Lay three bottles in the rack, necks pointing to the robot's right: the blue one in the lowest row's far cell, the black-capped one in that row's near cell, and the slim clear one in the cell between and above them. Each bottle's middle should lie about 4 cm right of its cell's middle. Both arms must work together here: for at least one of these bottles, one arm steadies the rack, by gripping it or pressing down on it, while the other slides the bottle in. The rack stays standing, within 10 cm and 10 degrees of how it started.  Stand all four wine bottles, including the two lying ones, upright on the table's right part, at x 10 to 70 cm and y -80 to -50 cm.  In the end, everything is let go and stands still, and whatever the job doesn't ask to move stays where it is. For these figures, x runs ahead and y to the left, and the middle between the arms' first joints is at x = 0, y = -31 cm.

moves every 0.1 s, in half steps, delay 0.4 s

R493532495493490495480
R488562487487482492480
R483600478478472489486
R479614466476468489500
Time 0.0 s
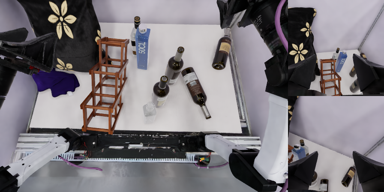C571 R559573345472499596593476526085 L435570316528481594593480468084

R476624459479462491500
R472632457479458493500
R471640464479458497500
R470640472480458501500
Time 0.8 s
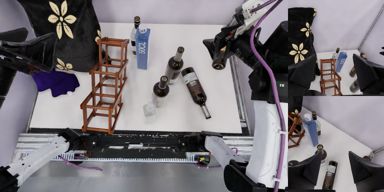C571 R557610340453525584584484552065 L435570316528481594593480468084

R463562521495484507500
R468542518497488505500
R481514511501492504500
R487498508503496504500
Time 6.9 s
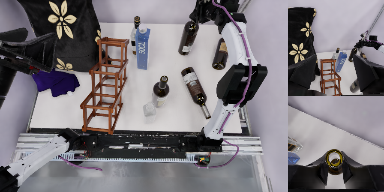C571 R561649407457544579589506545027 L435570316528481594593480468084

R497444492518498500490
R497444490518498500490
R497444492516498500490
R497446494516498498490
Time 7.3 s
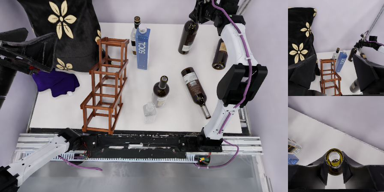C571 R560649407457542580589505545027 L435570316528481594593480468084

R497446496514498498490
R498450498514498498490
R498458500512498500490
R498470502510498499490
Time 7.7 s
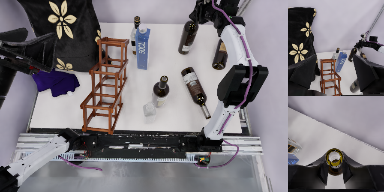C571 R560649407457541580589505546027 L435570316528481594593480468084

R499486506506500499490
R501496506
R501500506
R501500504
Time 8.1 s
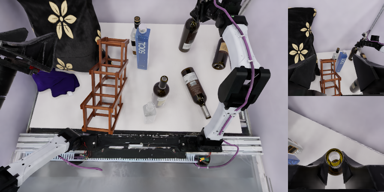C571 R560644406457538582589503546027 L435570316528481594593480468084

R501500504
R501500504
R501500504
R501500504
R501500504
R501504504
R501506504
R501508504
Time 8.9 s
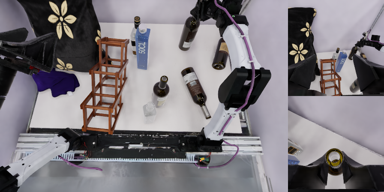C571 R560642406456536582589502546027 L435570316528481594593480468084

R500508502
R500508502
R500508502
R500508502
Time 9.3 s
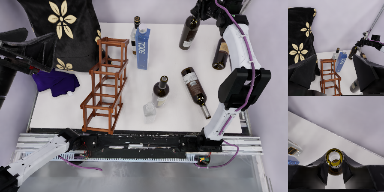C571 R560642406456536583589501546027 L435570316528481594593480468084

R498508502
R498506502503498504490
R499504504507498507490
R498510502507498509490
R500522498505498509490
R499534492499498510490
R501534490499498510490
R501532490497500506490
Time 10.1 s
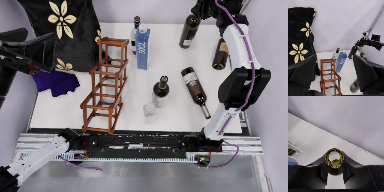C571 R560641408457533584589500546027 L435570316528481594593480468084

R502530488
R502518488497500505529
R502512488497500505529
R502504488497500505527
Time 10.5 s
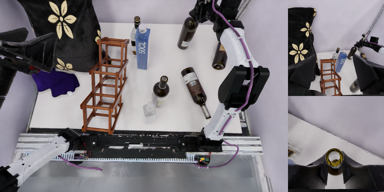C571 R560646408456532584589501546027 L435570316528481594593480468084

R504520481489500506500
R503540477480500505500
R503552477476500505500
R503556477476500505500
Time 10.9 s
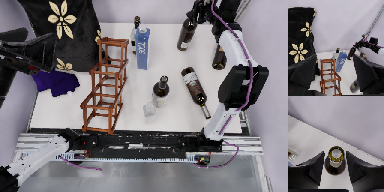C571 R560646409456527586589498546054 L435570316528481594593480468084

R517556449472498504500
R532552421470496502500
R559536397468504502500
R582514388474514500500
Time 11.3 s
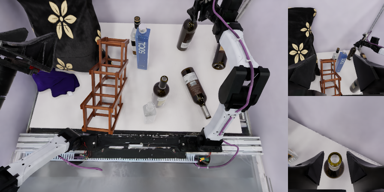C571 R559643410456524586589497546055 L435570316528481594593480468084

R605534385461538497500
R617568383445558495500
R625606408434574491530
R632634430426584488530
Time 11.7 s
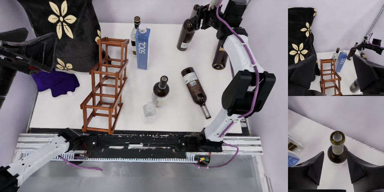C571 R564647399456533583589505545055 L435570316528481594593480468084

R632654448425588482522
R631662452426588478500
R637668469429586471500
R640672479433582467500
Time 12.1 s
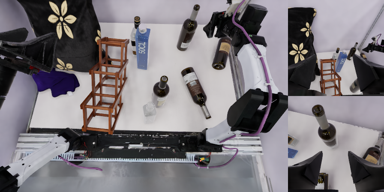C571 R580647383477546586597507522073 L435570316528481594593480468084

R628666495443568467500
R613656503452554470500
R579632501463534479500
R553608501470520486500
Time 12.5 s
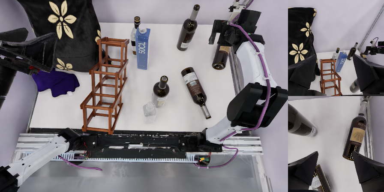C571 R596663378512569572599499484084 L435570316528481594593480468084

R533572493477512491500
R524544495485508492500
R519532493487506494500
R517532490487506494500
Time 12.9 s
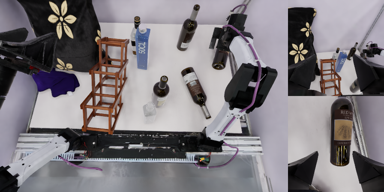C571 R608683379534578552592483465084 L435570316528481594593480468084

R517532490487506494500
R517532490487506494500
R513532490487504496500
R509528491490502497500
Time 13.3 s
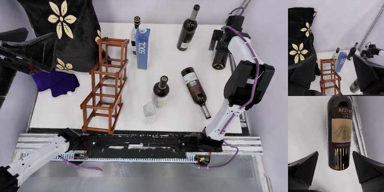C571 R609686380536579549591481464084 L435570316528481594593480468084

R505518489492500499500
R503504494
R502496498
R500496500
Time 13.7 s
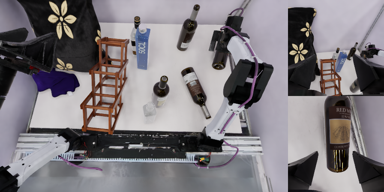C571 R611689379539580546590478462084 L435570316528481594593480468084

R500496502
hold
hold
hold
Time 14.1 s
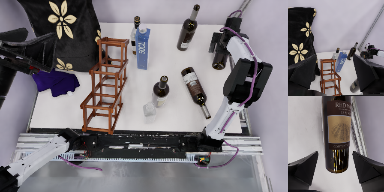C571 R611690378539581544590477462084 L435570316528481594593480468084

hold
hold
hold
hold
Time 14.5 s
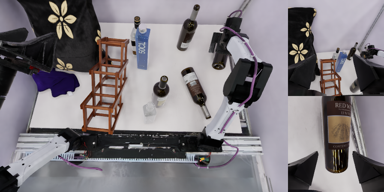C571 R611690378539581544590477463084 L435570316528481594593480468084

R514508516504498499500
R533518532508498499500
R540538541506498499500
R538558545
R525564539
R515556532
R509544525500498502500
R505534522502500502500
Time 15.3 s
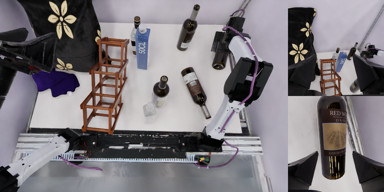C571 R616692381540580545589476462084 L435570316528481594593480468084

R502520518
R497516510
R497510508
R497508508
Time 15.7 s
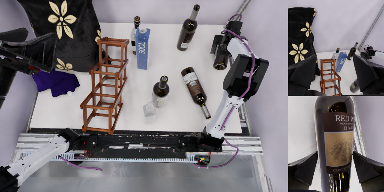C571 R619701384540581543590476463084 L435570316528481594593480468084

R497510508
R497510508
R497510506
R497508505
R496506503500500500460
R496504501500500500460
